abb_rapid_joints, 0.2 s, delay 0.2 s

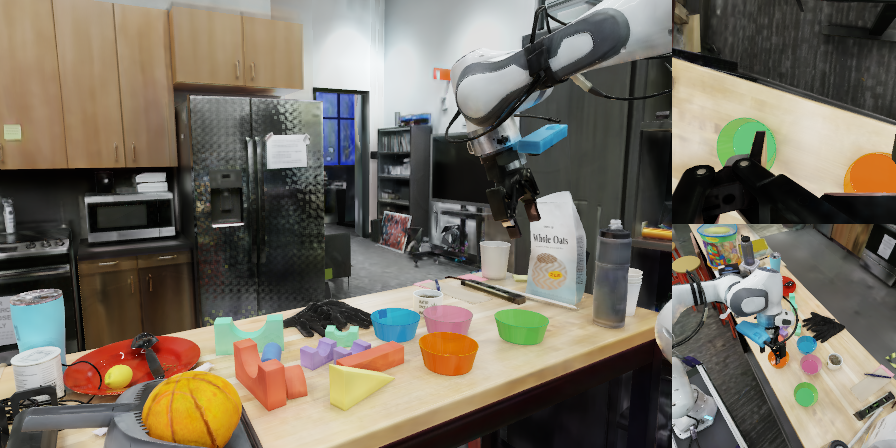R joints -7 -25 -5 -129 -19 93 -13, 345 -163 287, -25 -25 -94, -10 97 -23, 88. Camera -79 663 440, 76 -63 -15, -64 -77 -2
MoveAbsJ [-7.5,-25.4,-5.2,-128.6,-19.4,92.5,-13.4], vmax, fine, tool0;
g_MoveTo 87.8;

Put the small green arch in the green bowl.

MoveAbsJ [-5.4,-21.1,-5.1,-127.0,-17.4,96.2,-14.4], vmax, fine, tool0;
g_MoveTo 60.5;
